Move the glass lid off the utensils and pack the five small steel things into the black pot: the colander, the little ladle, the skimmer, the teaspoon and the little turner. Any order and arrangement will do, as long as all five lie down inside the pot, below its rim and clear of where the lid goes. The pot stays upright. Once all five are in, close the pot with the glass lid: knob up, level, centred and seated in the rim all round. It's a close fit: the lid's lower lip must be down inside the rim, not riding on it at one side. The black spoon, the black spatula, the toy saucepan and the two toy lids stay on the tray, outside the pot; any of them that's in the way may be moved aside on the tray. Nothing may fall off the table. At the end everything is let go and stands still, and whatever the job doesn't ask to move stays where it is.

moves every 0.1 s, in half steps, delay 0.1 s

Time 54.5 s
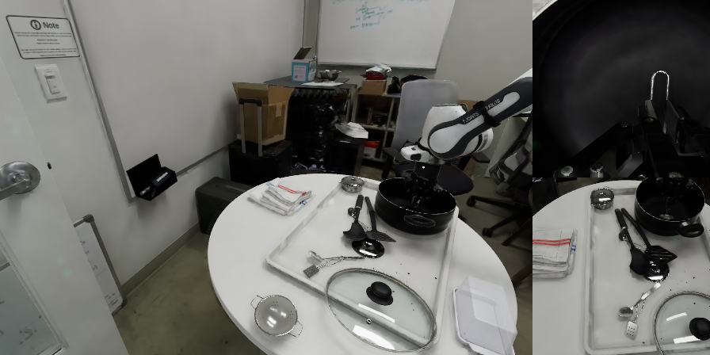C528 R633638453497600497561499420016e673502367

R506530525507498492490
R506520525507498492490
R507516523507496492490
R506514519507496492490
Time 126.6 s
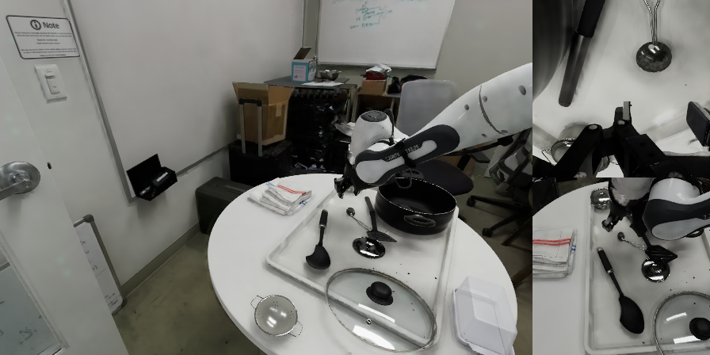C528 R575634464502594533403509478055e634527351

R485496514505496505500
R487492513505498505500
R486492511505498505500
R488494511505498503500
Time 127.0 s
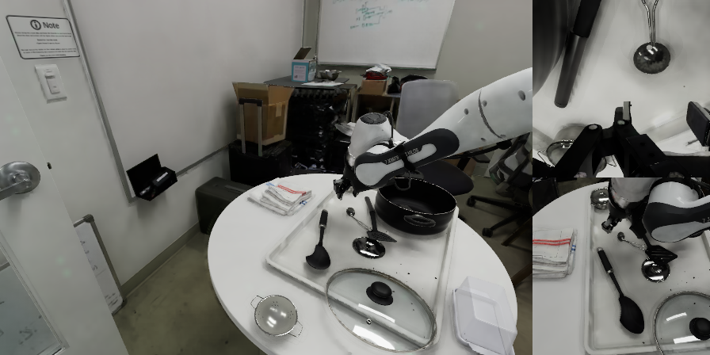C528 R574634464501594533403509477055e634529351

R490496508
R491500506
R495502505
R498504502
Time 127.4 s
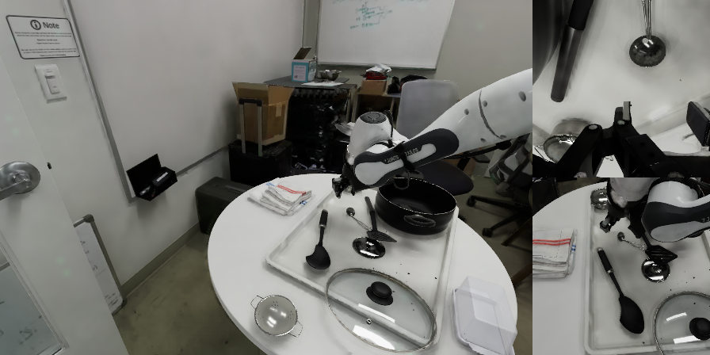C528 R573633465500594535403508477055e635530351

hold
hold
hold
hold
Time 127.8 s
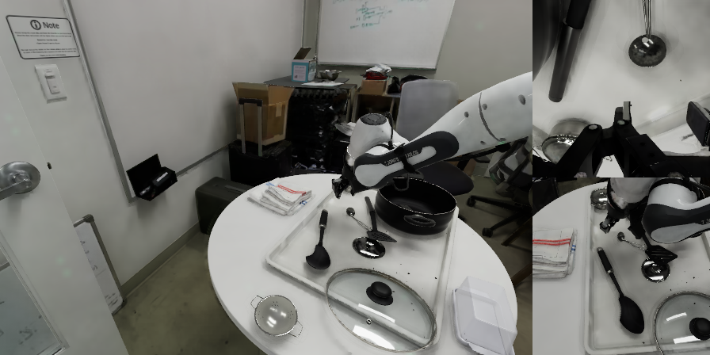C528 R573634465499594535403508477055e635531351

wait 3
R507512492497494497500
R512524487496486493500
R518544478494484491500
R522558469492484490500
R523562466492490492500
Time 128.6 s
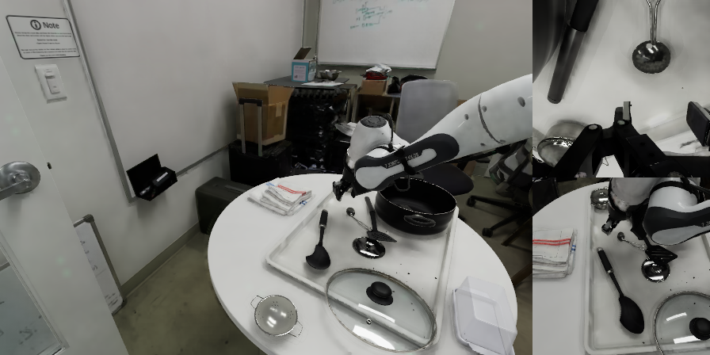C528 R574637464500594534405511471055e635532351

R521558467492494493500
R516546472493496495500
R513536477493498497500
R509524484
